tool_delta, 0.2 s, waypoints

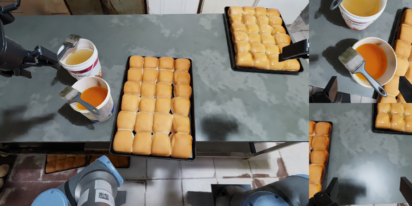R 377 331 308, 2 87 49, 100 -1 -3, 88. L -346 390 321, 4 93 36, 96 -13 23, 87. Camera 753, -1 88 47, 100 2 0

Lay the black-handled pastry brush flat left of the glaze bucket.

L488502537503489477500
